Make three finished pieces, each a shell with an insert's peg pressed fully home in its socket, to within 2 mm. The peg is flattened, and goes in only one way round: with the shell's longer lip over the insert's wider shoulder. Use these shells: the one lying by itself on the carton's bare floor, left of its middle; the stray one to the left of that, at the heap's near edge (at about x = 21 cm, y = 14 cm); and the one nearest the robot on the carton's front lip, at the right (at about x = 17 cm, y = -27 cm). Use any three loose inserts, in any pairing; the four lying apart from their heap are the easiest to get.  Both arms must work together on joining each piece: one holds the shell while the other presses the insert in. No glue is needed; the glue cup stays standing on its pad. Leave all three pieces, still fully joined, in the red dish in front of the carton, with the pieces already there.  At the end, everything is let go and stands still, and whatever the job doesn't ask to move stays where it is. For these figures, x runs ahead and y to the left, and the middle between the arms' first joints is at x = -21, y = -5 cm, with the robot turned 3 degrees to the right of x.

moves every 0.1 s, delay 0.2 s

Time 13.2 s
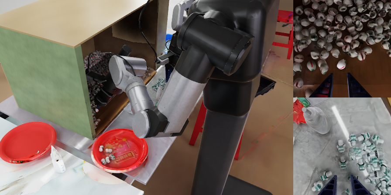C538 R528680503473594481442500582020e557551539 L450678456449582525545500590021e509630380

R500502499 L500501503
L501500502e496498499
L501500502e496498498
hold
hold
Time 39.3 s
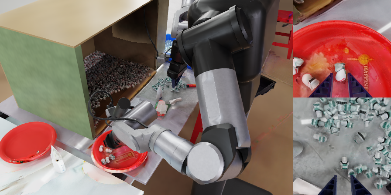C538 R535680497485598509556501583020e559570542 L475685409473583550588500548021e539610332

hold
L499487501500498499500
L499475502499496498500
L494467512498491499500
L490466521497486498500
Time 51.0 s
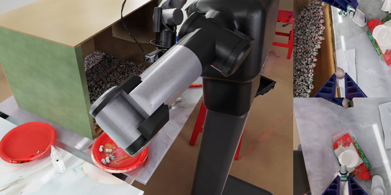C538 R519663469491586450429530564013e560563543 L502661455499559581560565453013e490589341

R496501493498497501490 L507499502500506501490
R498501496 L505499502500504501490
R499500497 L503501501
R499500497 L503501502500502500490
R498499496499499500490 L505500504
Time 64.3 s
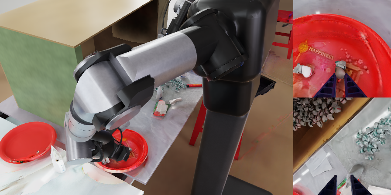C538 R516659502457590494586544525020e586562550 L485685400543575551576500436013e483574345

R498504511499519497500
R497504512499519498500
R498505513499519498500
R497505513499519498500e491503499
R496504513499519499500e490502498
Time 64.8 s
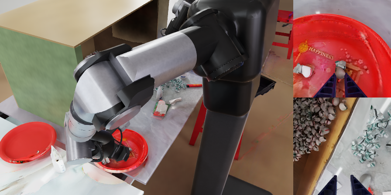C538 R515661507460592506591540492020e584566550 L485685400543575551576500436013e483574345

R496504513499519499500
R497506513499519498500
R497506512498519498500
R497506513498519499500
R496506513498519499500
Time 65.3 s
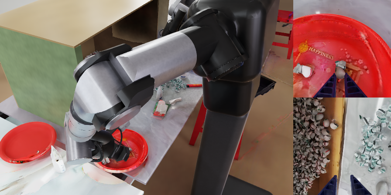C538 R513663513466593516584537459020e579569549 L485685400543575551576500436013e483574345

R496506513498519499500
R495506513497520499500
R496508513497519499500
R495508513497518499500
R498505509498512499500
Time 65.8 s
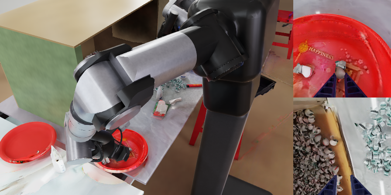C538 R510666519474594521565533431020e576572548 L485685400543575551576500436013e483574345

R497504508499510499500
R498506508498512499500
R497507508498512500500
R499505506499508500500
R499505505499506499500
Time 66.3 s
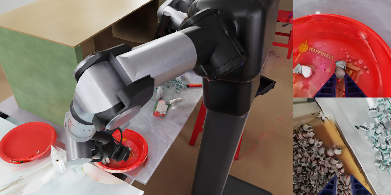C538 R509669523479595522548530418020e574574548 L485685400543575551576500436013e483574345

R498505506498507499500
R498505506498508500500
R498505505499507500500
R499505504499506500500
R499504504499506500500
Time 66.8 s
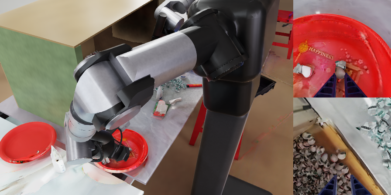C538 R507671525482596522538527412020e573576547 L485685400543575551576500436013e483574345

R500505503499504499500e496498499
R500505502499503499500e496497499
R500504503
R500503502500502500500
R500504502
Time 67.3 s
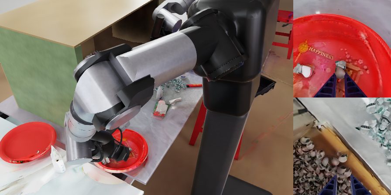C538 R507673526483596521533526409020e572576547 L485685400543575551576500436013e483574345

R501504502500502500500
R502505502500503499500
R501505502
R501505503499502499500
R502505503499503499500
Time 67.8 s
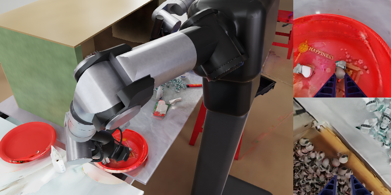C538 R506674526483596521530526408020e571577546 L485685400543575551576500436013e483574345

R502505502
R501504501500502500500
R501503502
R501502502
R501502501
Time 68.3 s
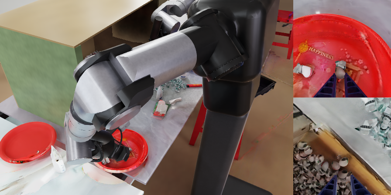C538 R506676527484597521527525407020e571578546 L485685400543575551576500436013e483574345

R501502501
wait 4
R500503501 L500500500499500500514
R500505502500499499500 L500500500499500500509
R500506502 L500499501500500500506
R500506501500499500500
R500506501
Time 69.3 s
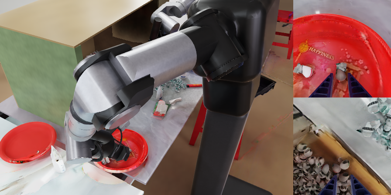C538 R506677528485597521527525407020e571579546 L485685400543575551577500436021e483573345

R501504501500499500500
R500503501
R500504501
R500504501
R500504500
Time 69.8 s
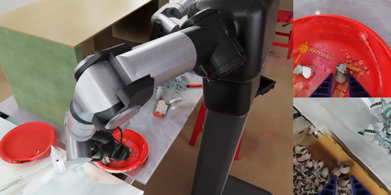C538 R506680528484597521529525407020e571580546 L485685400543575551577500436021e483573345

R500504500
R500504500
R500504501
R500503501
R500504501
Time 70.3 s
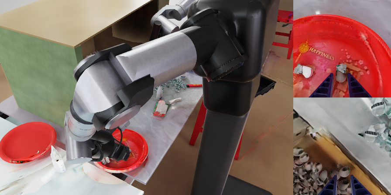C538 R505681528484597521529525407020e570581545 L485685400543575551577500436021e483573345

R500504500
R500503500
hold
R500502500
R500502500500500500480
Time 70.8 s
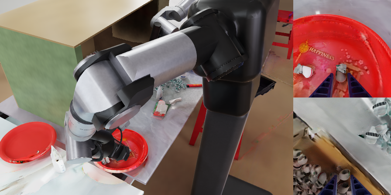C538 R505683528484597521529525407020e570582545 L485685400543575551577500436021e483573345

R501501500500500500480
R500500500500500500488
R501500500499500500488
R501500500499500500488
hold
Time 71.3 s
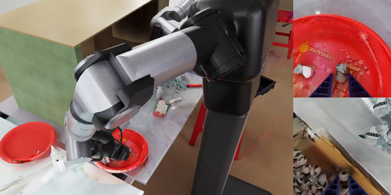C538 R505683528484597520529524407013e570582545 L485685400543575551577500436021e483573345

hold
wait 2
R501494500501498500490 L500495501
R502488499501496500490 L500489502501499500500
R501484498501494501490 L499487503
R500486499501495501490 L499489503
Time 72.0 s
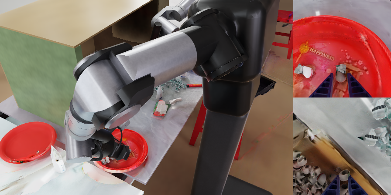C538 R507681528484597520531525408013e571581546 L485683400543575551577500436021e483572345

R501490499501495501490 L499489507502498500500
R501491500501493501490 L500489510503496501500
R501491500502492501490 L499489512503496501500
R502492500502493501490 L500490512503496500500
R503492500502493501490 L499489512503496500500
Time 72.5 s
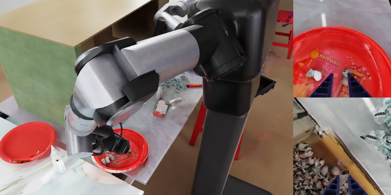C538 R508676528481596520541527413013e574577547 L485678404539573555580503440021e484568343

R502494501501495501490 L500492508502497500500
R501495500501495501490 L500494509502497500500
R502495500501494501490 L500494512503496500500
R502495500501493501490 L500493514503496500500
R502495501502493500490 L500493514503496500500
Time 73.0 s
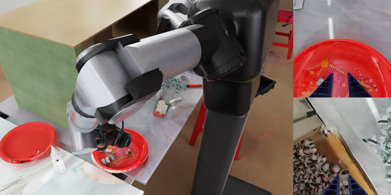C538 R510674528478595520549529418013e577574548 L484674409535571561583505445021e486566341

R503495501502493500490 L500492514503495500500
R503494501502494501490 L500493513503496501500
R502496501501496501490 L501495509502497500500
R501496500501495500490 L501496510502497500500
R502496500501494500490 L500495512502496500500
